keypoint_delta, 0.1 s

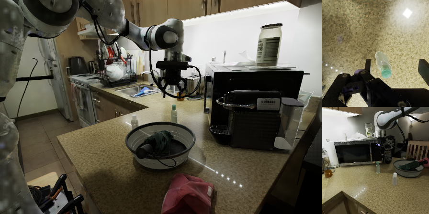R 47 228 793, -6 100 -4, -97 -5 23, 74. Camera 400, -1 33 94, 100 4 0

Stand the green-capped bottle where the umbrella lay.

R505508523505497506514504504
